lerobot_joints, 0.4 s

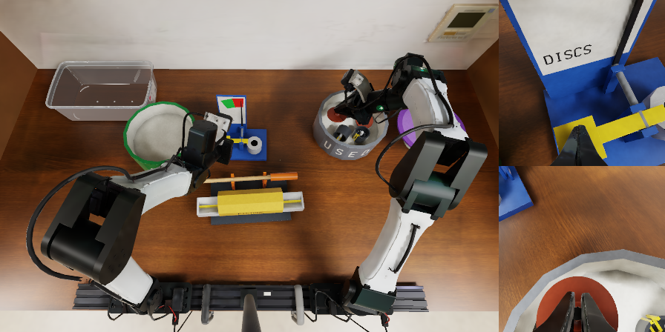R joints -14 133 115 -62 -44 -68, 501 -255 132, 29 65 -71, 87 -49 -9, 7. L joints -22 104 48 17 -3 -1, 429 83 81, 73 -25 -64, -32 -95 1, 0. Camera 43 1 785, 39 1 -92, 1 -100 0
{"right_j1.pos": -14.3, "right_j2.pos": 133.0, "right_j3.pos": 114.9, "right_j4.pos": -62.4, "right_j5.pos": -43.8, "right_j6.pos": -68.1, "right_grip.pos": 8, "left_j1.pos": -21.9, "left_j2.pos": 103.9, "left_j3.pos": 48.2, "left_j4.pos": 16.8, "left_j5.pos": -3.2, "left_j6.pos": -1.4, "left_grip.pos": 0}

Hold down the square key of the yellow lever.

{"right_j1.pos": -10.3, "right_j2.pos": 120.9, "right_j3.pos": 99.7, "right_j4.pos": -60.6, "right_j5.pos": -46.1, "right_j6.pos": -72.2, "right_grip.pos": 0, "left_j1.pos": -21.9, "left_j2.pos": 103.9, "left_j3.pos": 48.2, "left_j4.pos": 16.8, "left_j5.pos": -3.2, "left_j6.pos": -1.4, "left_grip.pos": 0}
